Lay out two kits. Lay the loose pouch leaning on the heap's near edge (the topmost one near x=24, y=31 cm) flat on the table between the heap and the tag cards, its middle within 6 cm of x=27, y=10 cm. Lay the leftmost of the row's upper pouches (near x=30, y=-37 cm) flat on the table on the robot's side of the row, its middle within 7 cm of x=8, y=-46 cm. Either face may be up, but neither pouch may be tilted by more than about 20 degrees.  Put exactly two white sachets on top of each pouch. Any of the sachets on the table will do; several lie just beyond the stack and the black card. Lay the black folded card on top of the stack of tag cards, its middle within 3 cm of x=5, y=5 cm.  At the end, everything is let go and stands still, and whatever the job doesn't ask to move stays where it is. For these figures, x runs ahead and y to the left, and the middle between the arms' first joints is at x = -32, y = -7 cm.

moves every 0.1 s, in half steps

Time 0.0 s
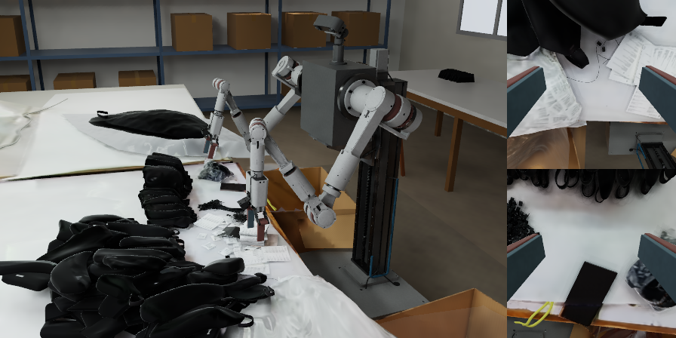C520 R451684784474596488468504595079e503681826 L505681591497600500466499594078e557669605

R484498479498504499500e488496481
R443492428496516500500e462486437
R402476366496528505500e432466383
R383454327498530510500e417442350
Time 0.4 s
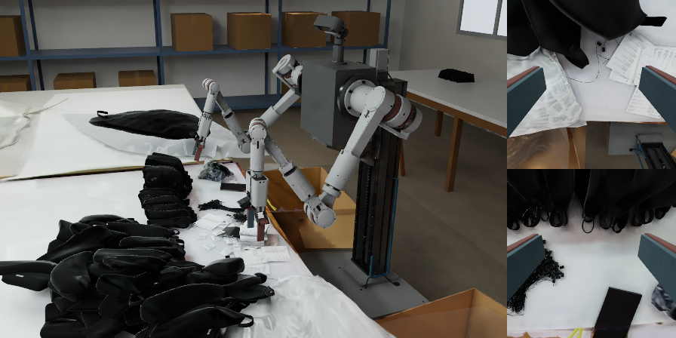C520 R435680764470595490483505598079e493675809 L505681591497600500466499594078e557669605

R391434323505528517500e423424350
R414430351508524520500e441424372
R449446407506514517500e468448420
R484476462502504507500e488478470
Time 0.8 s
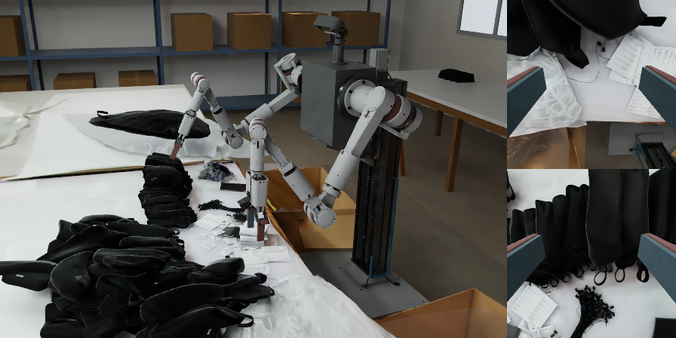C520 R420667738457590498496501600079e482663786 L505681591497600500466499594078e557669605

R498500493
R499504502
R501504503
R499504502
R499504502
hold
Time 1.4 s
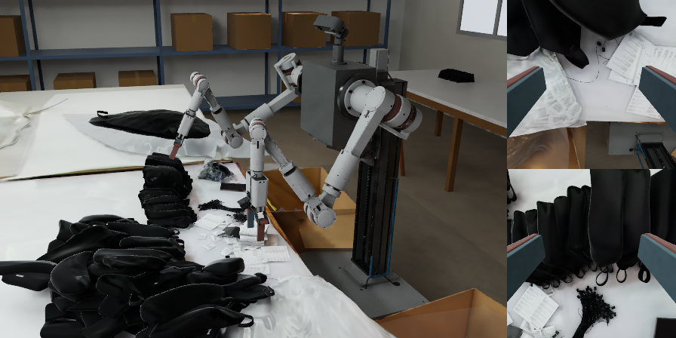C520 R420667737457590498497501600079e481662785 L505681591497600500466499594078e557669605

hold
R492510504
R485520505
R485522507
R485522507500498500500
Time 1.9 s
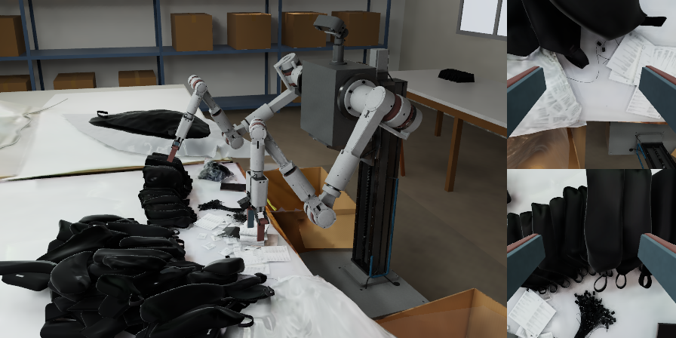C520 R417671738457590498497501600079e482664787 L505681591497600500466499594078e557669605

R485522507
R486522508
R490524505
R490526503
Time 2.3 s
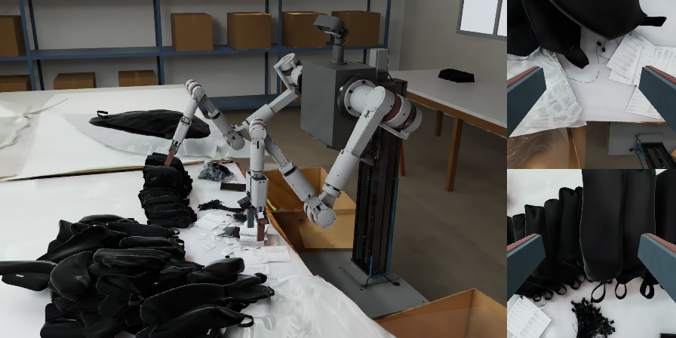C520 R414676739457590498497501600079e484666789 L505681591497600500466499594078e557669605

R490526503
R491526501
R493524502
R493524502
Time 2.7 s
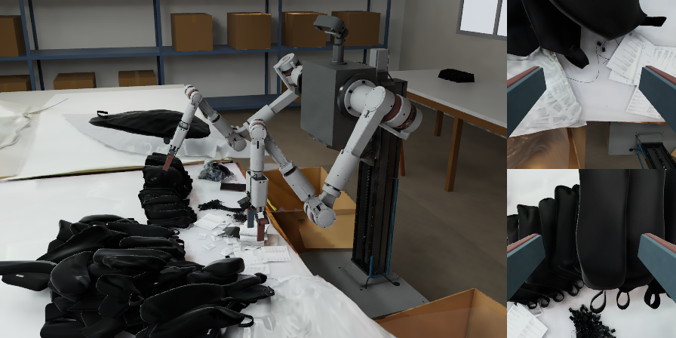C520 R412680740457590498497501600079e485667791 L505681591497600500466499594078e557669605

R494526500
R496528500
R497518501
R499514502
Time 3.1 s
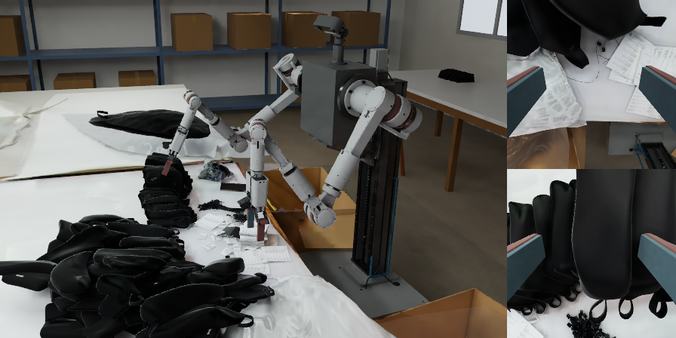C520 R411686740458591498497501600079e487669792 L505681591497600500466499594078e557669605

R500516500
R503510492502500501494
R504502484502500501494
R504498484500498500487
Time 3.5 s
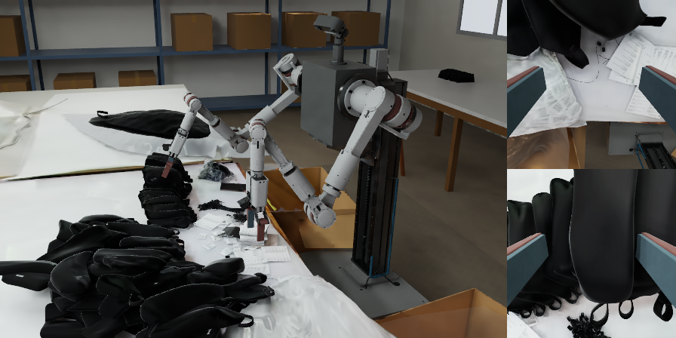C520 R411687739457590499497500600075e487670792 L505681591497600500466499594078e557669605

R503496486498500499490
R502502490500500500488e506500485
R503506492500500500493
R505512493500500500494
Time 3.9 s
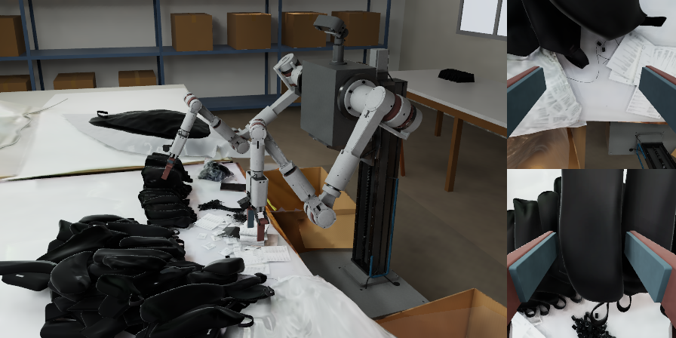C520 R411688736457590498496500600059e488670789 L505681591497600500466499594078e557669605

R501518496
R502508501501500498477
R504498501501500498478
R502496501500500500482
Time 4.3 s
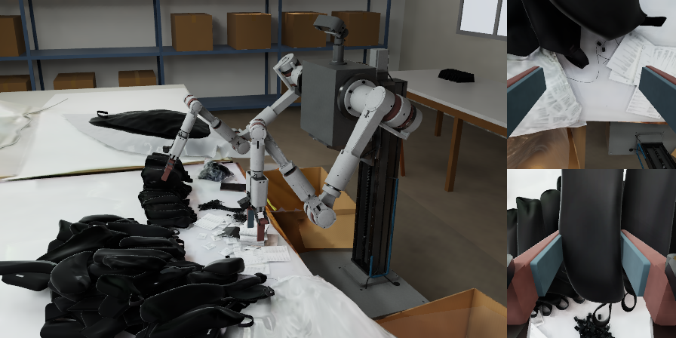C520 R412688735457590497496501600046e489670789 L505681591497600500466499594078e557669605

R502496501500500500487
R510468497500500500487
R517438495500500500487
R531422492
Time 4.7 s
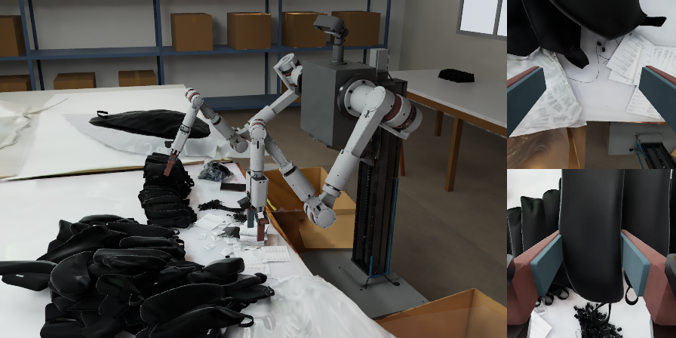C520 R415681736458591499496500600046e487668787 L505681591497600500466499594078e557669605

R544418491
R553424496
R559430503
R533462502
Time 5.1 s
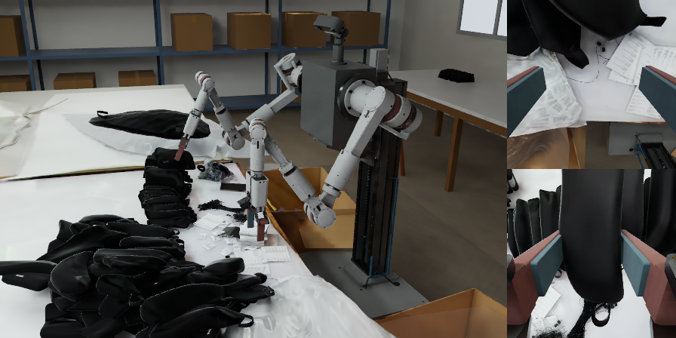C520 R426666736458591498496500600046e483663782 L505681591497600500466499594078e557669605

R505490498
hold
hold
R506504507502488501490
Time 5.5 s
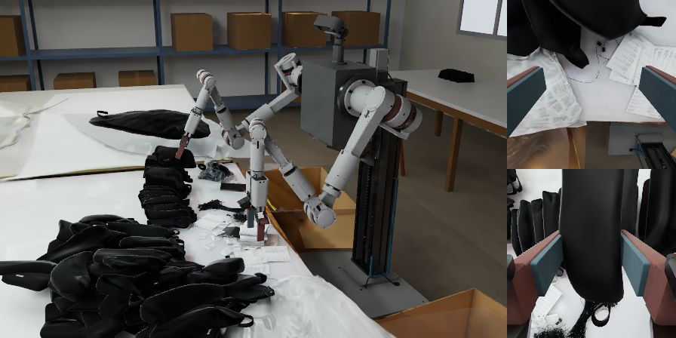C520 R427665735458591498494500600046e483663783 L505681591497600500466499594078e557669605

R513510516502478501490
R516510521501478503490
R516510521501476503490
R516512521502476501490
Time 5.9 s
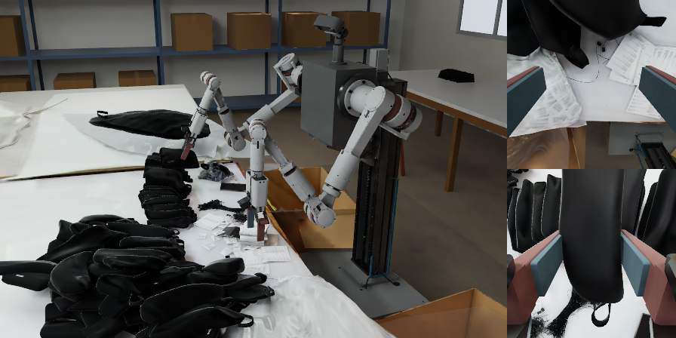C520 R431667739458590491476499597046e485667789 L505681591497600500466499594078e557669605

R514512520504478501490
R515512518503478503490
R516512521501476503490
R514512520502476501490
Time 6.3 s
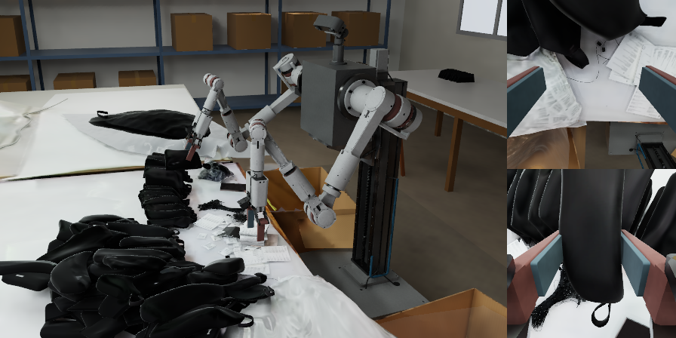C520 R434669742458590485460497592046e487670796 L505681591497600500466499594078e557669605

R514510520504478501490
R516510521504476501490
R514512520501476503490
R514512520501478503490
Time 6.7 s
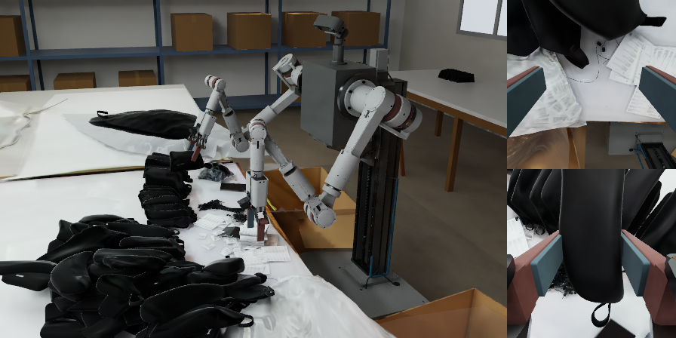C520 R437672746461589478442494581046e489673805 L505681591497600500466499594078e557669605

R518512521502476501490
R516512521502476501490
R513512522504478501490
R516510521503476503490
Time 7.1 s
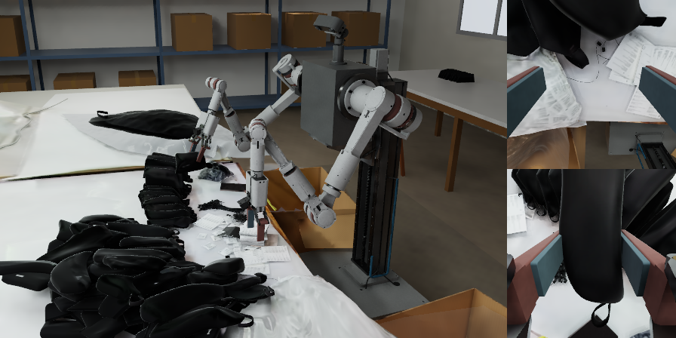C520 R441674750464589473428492569046e491675813 L505681591497600500466499594078e557669605

R516510519501478503490
R516512521502478501490
R516512521504476501490
R514512520504478501490
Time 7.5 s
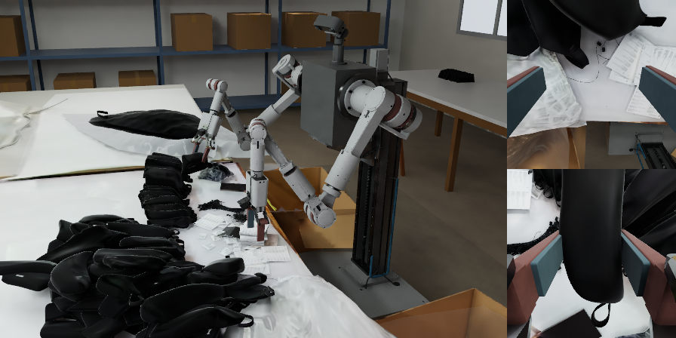C520 R445676754469589468416490554046e494677822 L505681591497600500466499594078e557669605

R514512520502476501490
R514512520501474503490
R514514520501478503490
R514514520504478501490
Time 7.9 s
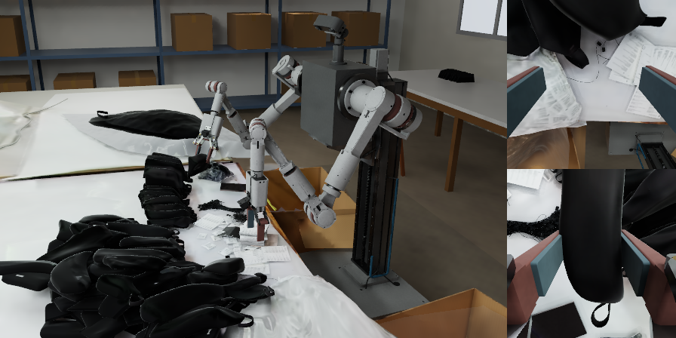C520 R448679758474589463408488537046e497677830 L505681591497600500466499594078e557669605

R513516522504474501490
R510514519502478501490
R510516519503482503490
R510516519502480507490
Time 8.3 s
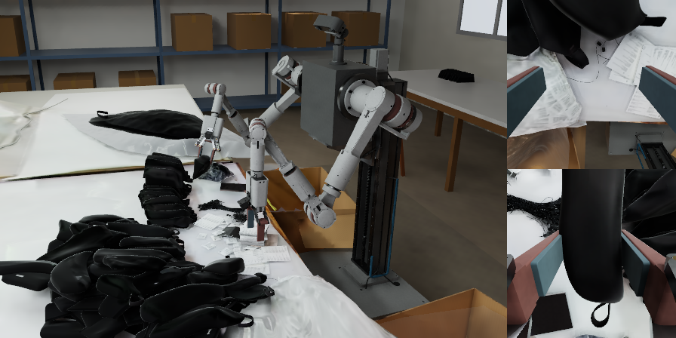C520 R450682762478589461403485520046e501677837 L505681591497600500466499594078e557669605

R510518519502480507490
R508520520502484511490
R508522520501488515490e546502560
R509522521500488517490e554500562
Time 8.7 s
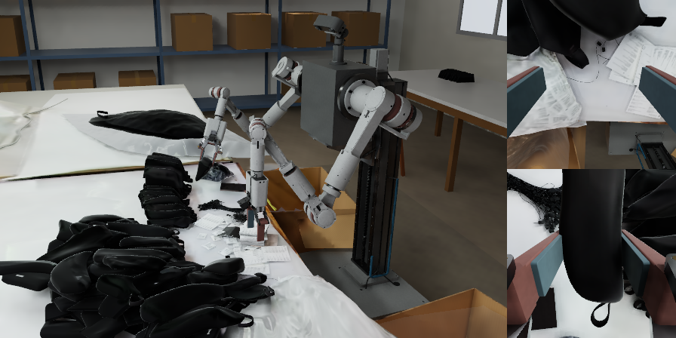C520 R452686765474587458404475508045e509678847 L505681591497600500466499594078e557669605

R509518516500492511490
R507518515501492509490
R503522516501488515490
R508526518501488515490
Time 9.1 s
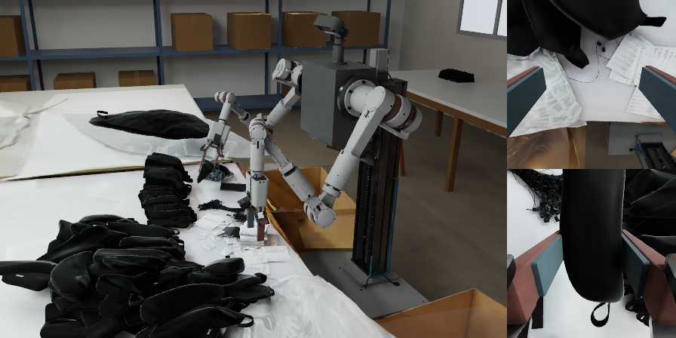C520 R452689767469584456406466502045e518678856 L505681591497600500466499594078e557669605

R510520514500492511490
R505520515500492511490
R505524515501488513490
R505526517501488515490
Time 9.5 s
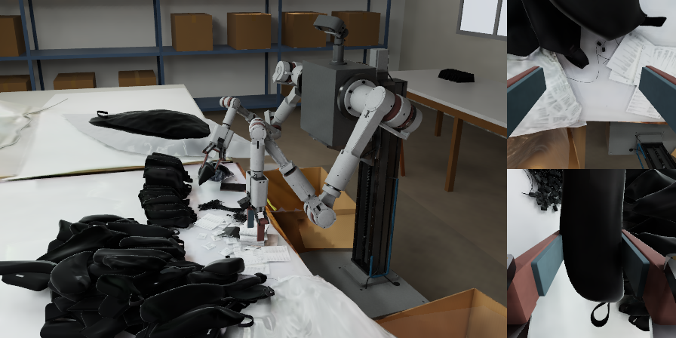C520 R453694770463580452411455493045e530676865 L505681591497600500466499594078e557669605

R506520513500492511490
R508522514501492509490
R503522514501488515490
R505526517501488515490
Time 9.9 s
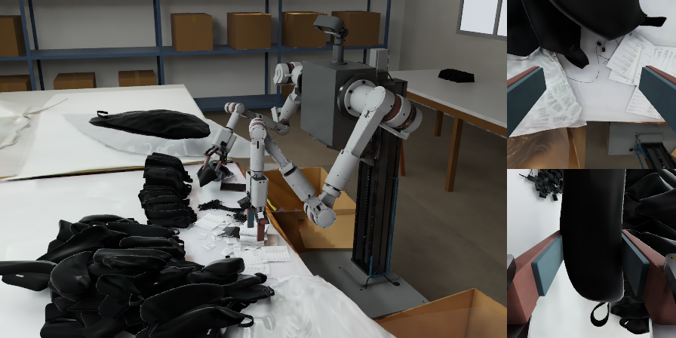C520 R453697773458575449418445486045e541673872 L505681591497600500466499594078e557669605

R506522513501492509490
R504522512498494510490
R500524511497494514490
R503530514499496515490
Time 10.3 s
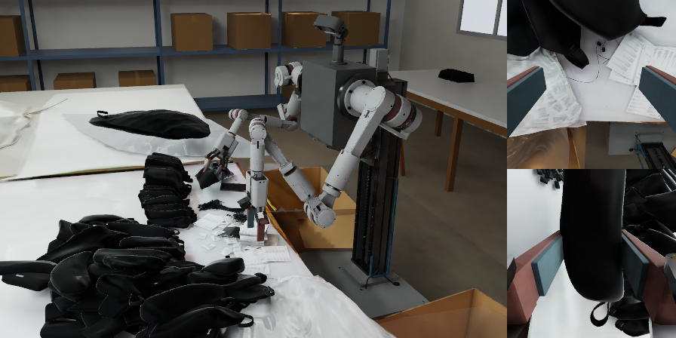C520 R453702775453570446424437483045e551669878 L505681591497600500466499594078e557669605

R503522510498498510490
R505524508497498508490
R499524508497496514490
R500530511496496516490
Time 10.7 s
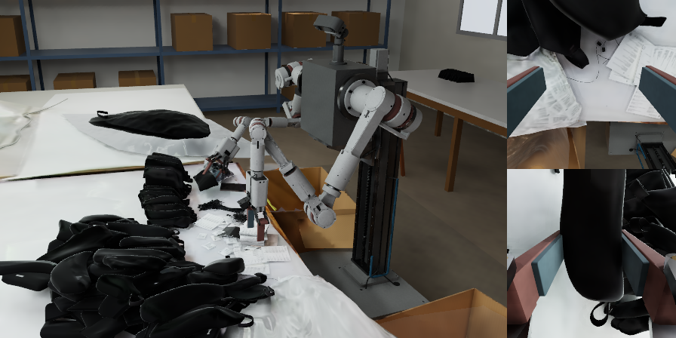C520 R452706777447563443432428483045e560665880 L505681591497600500466499594078e557669605

R501522509498498510490
R504516506
R502508501
R497504497500500500514
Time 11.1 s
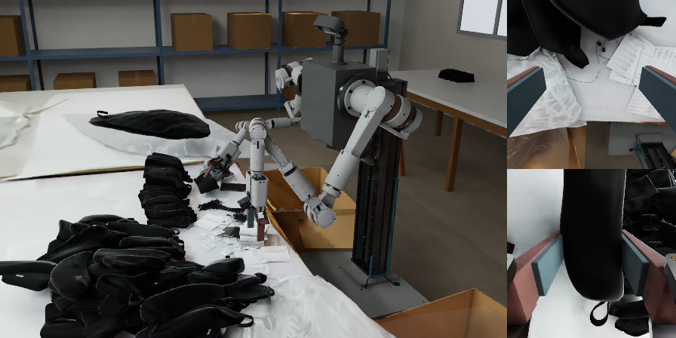C520 R453709778446562443434427483045e563664881 L505681591497600500466499594078e557669605

R493500495500500500511
R498502495500500500518
R503504497500500500511
R513504500500500500511
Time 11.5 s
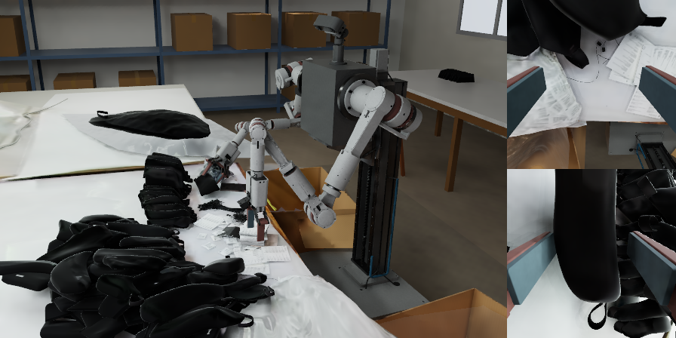C520 R452709777446562443434427483064e562665880 L505681591497600500466499594078e557669605

R520504503500500500506
R524502505
R528496506
R527494508
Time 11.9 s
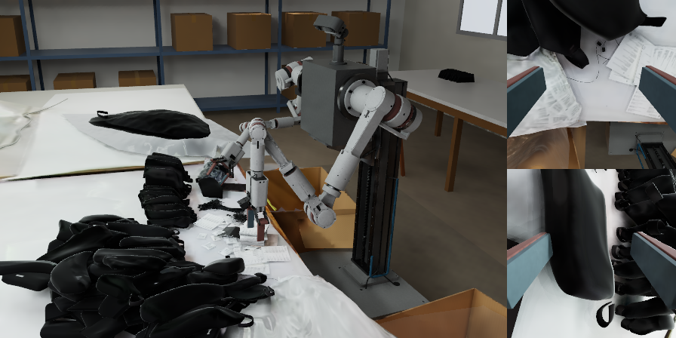C520 R458709778446562443434427483069e567662882 L505681591497600500466499594078e557669605

R518498504
R514482503498498499500
R516464504
R500448500494492498500
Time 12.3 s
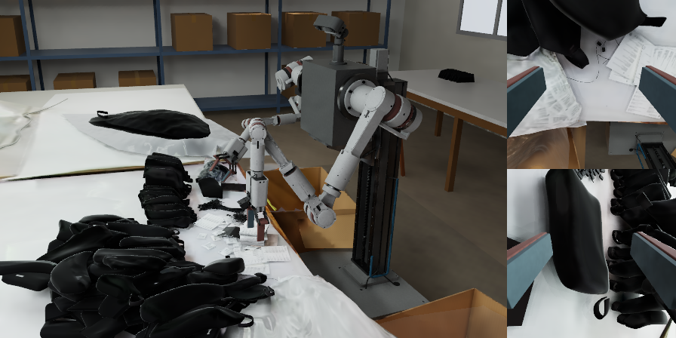C520 R461704778448561440433427484069e567659885 L505681591497600500466499594078e557669605

R481436495488488498500
R458432476495496490500
R448434455502504477500
R452434450506508477492
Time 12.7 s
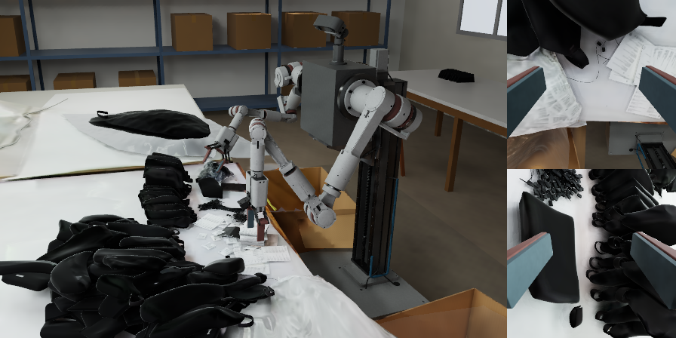C520 R454691773457567439424437485068e546662883 L505681591497600500466499594078e557669605

R475452457510510474492
R487456455509510476485
R489458453509512476490
R492472469504506489494
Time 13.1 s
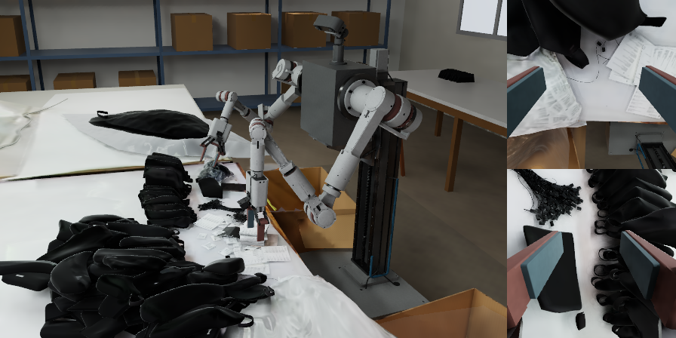C520 R452683765467578447412454487052e518670868 L505681591497600500466499594078e557669605

R494486487
hold
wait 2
R500504494499502497500e498502495
R496510477495506490500e489510479
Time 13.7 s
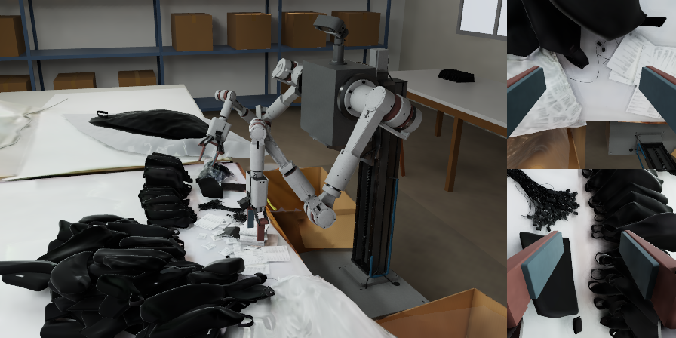C520 R451683763468578447411456489052e515671865 L505681591497600500466499594078e557669605

R489520453490510481500e479520458
R487528427486514475500e472526438
R489534402485516467500e461528420
R496540377485518460500e450526398
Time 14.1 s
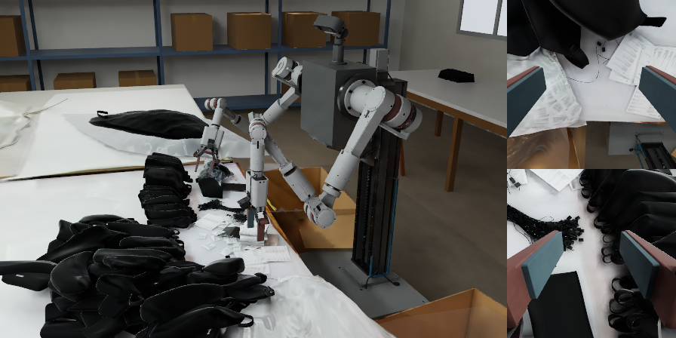C520 R449691746479579443403477504052e508676850 L505681591497600500466499594078e557669605

R502540356488518457500e446522382
R515542337493518455500e440512367
R527538322498518454500e440500356
R542534317504514459500e441486348
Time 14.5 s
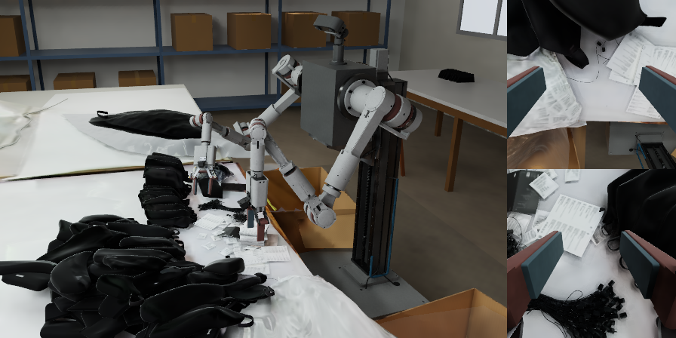C520 R453700711498581442403511519052e496677822 L505681591497600500466499594078e557669605

R548532324513514464500e442470344
R556530331520516469500e449456343
R561528348525516477500e457444345
R554524366528518487500e467432352
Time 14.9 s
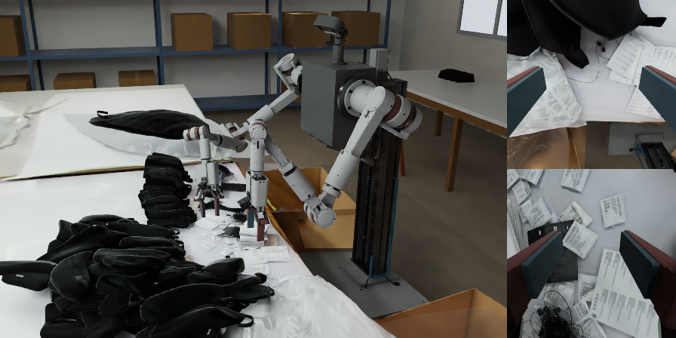C520 R464708678509589456411527537052e486668790 L505681591497600500466499594078e557669605

R543520390532520495500e479428362
R532516414531520503500e489424374
R517508430526522510500e497426388
R505504446525522513500e504430403
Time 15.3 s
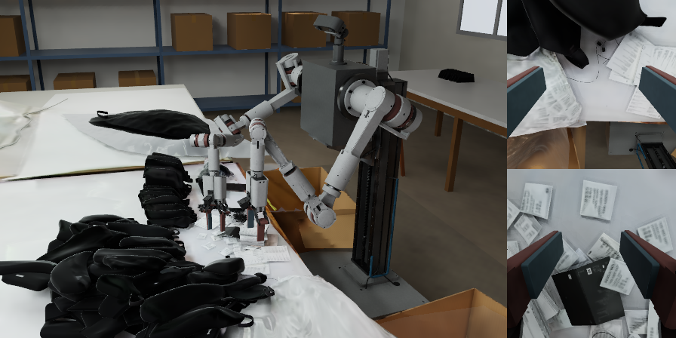C520 R469712662502596473418517555052e483654767 L505681591497600500466499594078e557669605

R498498459520518514500e509438418
R492494469514516514500e512450438
R490494481510514512500e510464457
R491496490505508508500e505478476
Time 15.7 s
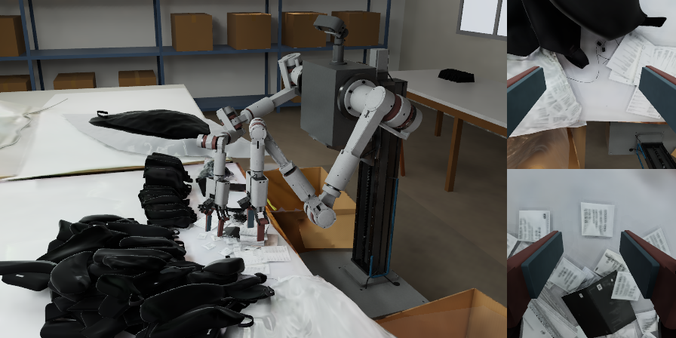C520 R467711655490598486426502567052e485643753 L505681591497600500466499594078e557669605

R498496495e503492492
hold
hold
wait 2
R490520492500502500500e508500490
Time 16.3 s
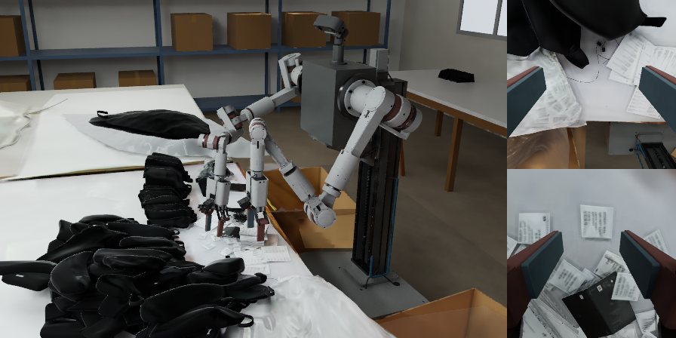C520 R466712655488598487427500568052e486642751 L505681591497600500466499594078e557669605

R473556481500508500500e524500477
R469562484502510501500e527500474
R487532495e514500486
R501506498
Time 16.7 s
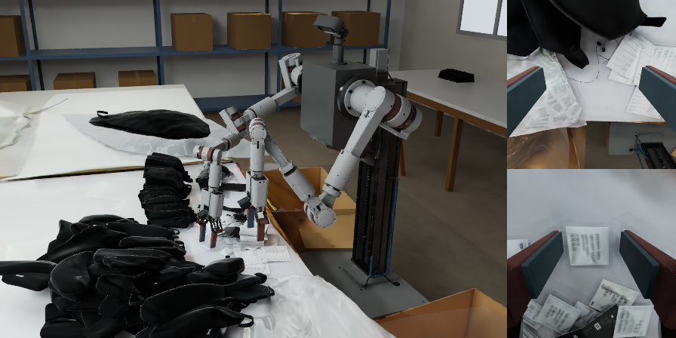C520 R461721652487598488431500572052e489642748 L505681591497600500466499594078e557669605

hold
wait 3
R500502500500500500494
R500504500500500500494
R500504500
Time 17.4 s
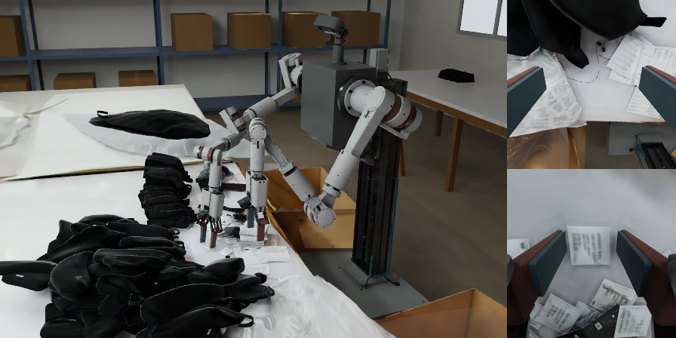C520 R462721652487598488430500572047e489642747 L505681591497600500466499594078e557669605

R500506500e520520499
R501506503e525524496
R509506499
R503506499
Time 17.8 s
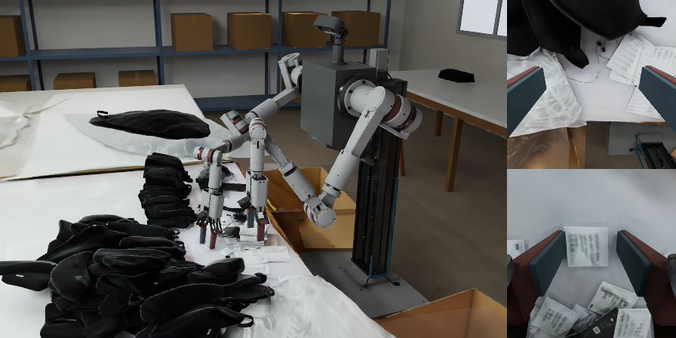C520 R461722653487598488430499572046e492645747 L505681591497600500466499594078e557669605

R500500500
R500500500
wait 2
R500498500500500500488
R500496500500500500488
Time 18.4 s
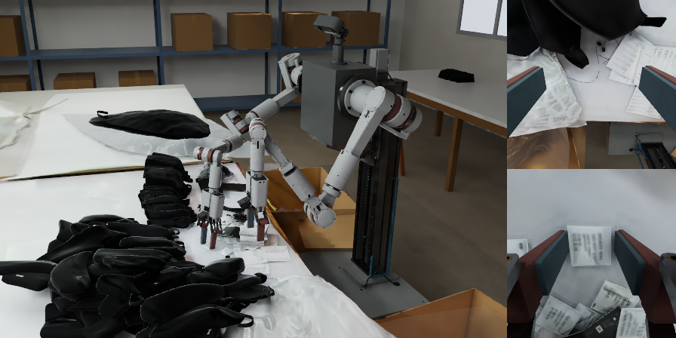C520 R462721652487598488430500572039e493645747 L505681591497600500466499594078e557669605

R502496501500500500477
R499496502500500500484
R498498499500500500490e511508498
R500500500500500500490e512508496
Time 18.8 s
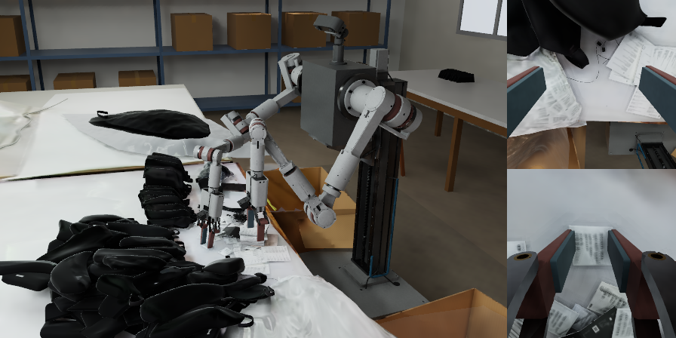C520 R461721652486598488430499572030e493646747 L505681591497600500466499594078e557669605

R506486502498500499490
R503472503
R505450504
R505430508
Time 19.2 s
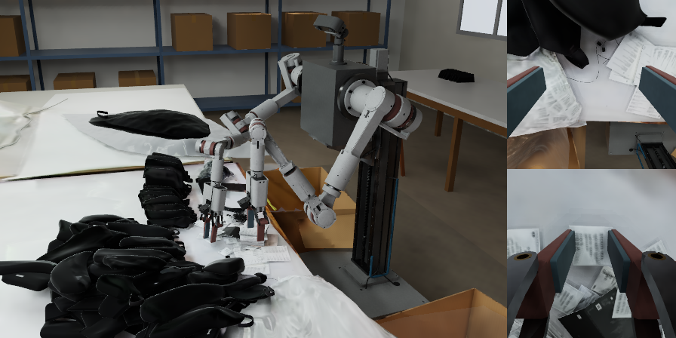C520 R464714653487598488430500571030e492645748 L505681591497600500466499594078e557669605

R506428507
R504430506e500492494
R501460503e507498492
R501492498
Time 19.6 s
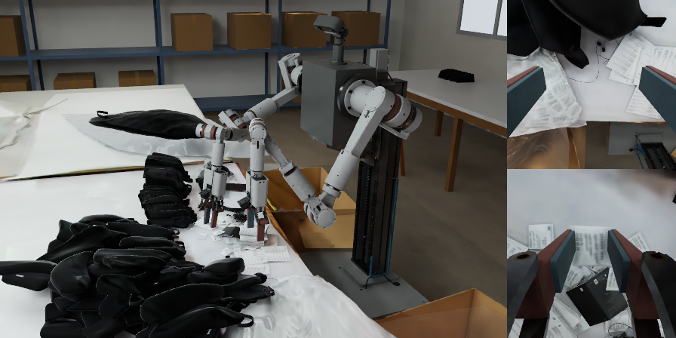C520 R464702655487598487430500571030e490644748 L505681591497600500466499594078e557669605

R498500499
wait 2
R502496501e505502498
R507488498496496499490e510512502
R513476494492492499490e517524506
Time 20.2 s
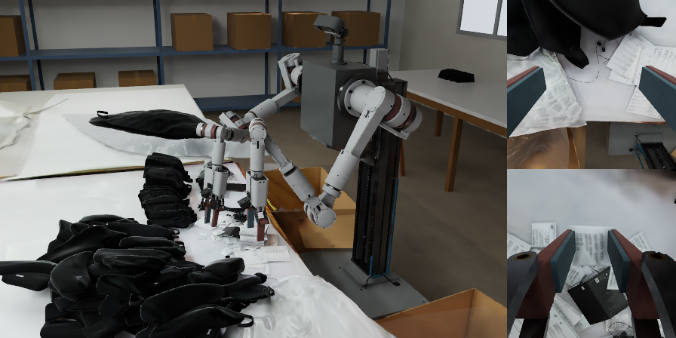C520 R465700654487598485428501570030e492646748 L505681591497600500466499594078e557669605

R511462498487494501490e524536509
R502452507484496503490e531546516
R485446524482500502490e538552518
R462442550480506503490e543556522
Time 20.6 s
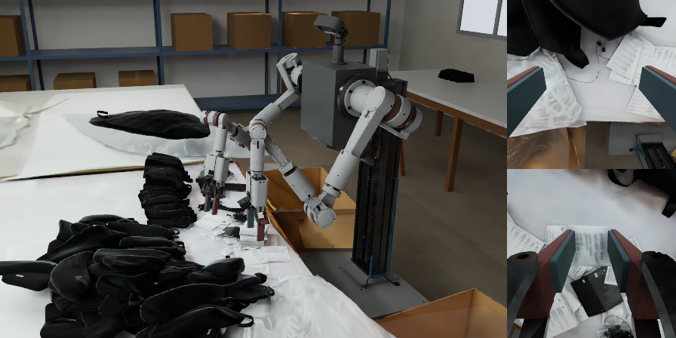C520 R464689658485595473426507567030e499655751 L505681591497600500466499594078e557669605

R439450584482516504490e550560527
R417466625484528503490e554560528
R409484667489536500490e557558532
R417512708497544497490e558554534
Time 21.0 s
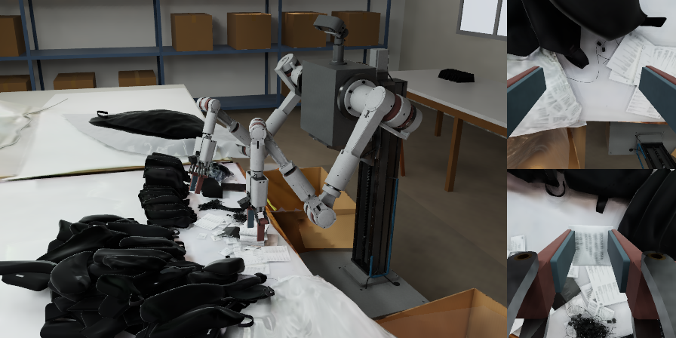C520 R446682688476592469442512580030e510668758 L505681591497600500466499594078e557669605

R435538740504550495490e559550537
R461554761508554490490e559546537
R495566767512554485490e557540536
R529566752514550484490e552534532
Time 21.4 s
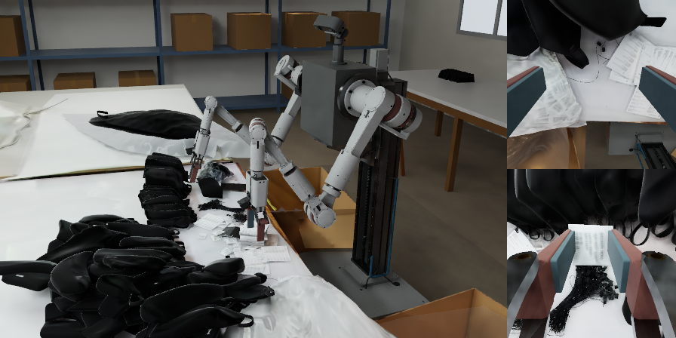C520 R439692737473595483473509596030e521676764 L505681591497600500466499594078e557669605

R551560726513546483490e548530531
R561546682512538485490e540522525
R556536636511530487490e529516519
R535520577507518492490e517508511
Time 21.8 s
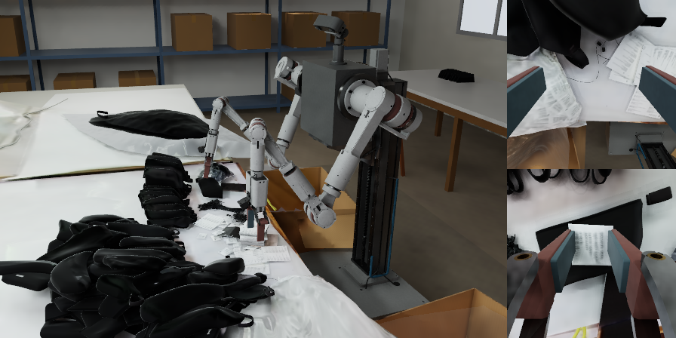C520 R451702778482598499503501600030e529681770 L505681591497600500466499594078e557669605

R514508531501506496490e507504505
R505504508
R502504505
R501504503
R503502503
R503502503
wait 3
R499512502
